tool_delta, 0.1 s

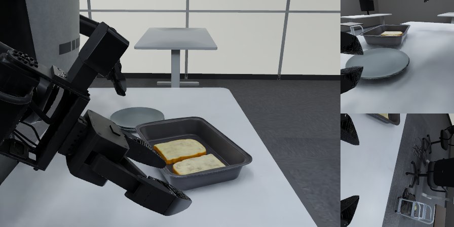R 14 259 388, 75 59 30, 35 3 -94, 92. L -187 390 1249, 42 46 -78, -22 89 40, 20. Camera 478, 0 36 93, 100 0 0

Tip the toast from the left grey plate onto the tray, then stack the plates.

L500468468498500501542
